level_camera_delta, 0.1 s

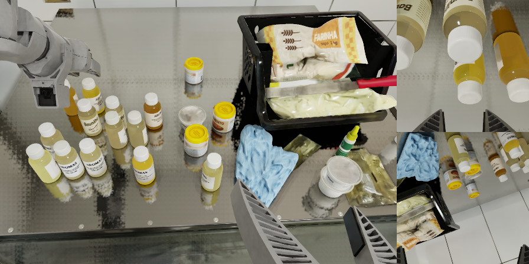R 108 252 125, -8 39 92, -95 -30 5, 119. L -250 416 542, -2 73 69, -100 0 -4, 41. Camera 547, 3 75 66, 100 -4 0

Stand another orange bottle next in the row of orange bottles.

L517499484502506501501
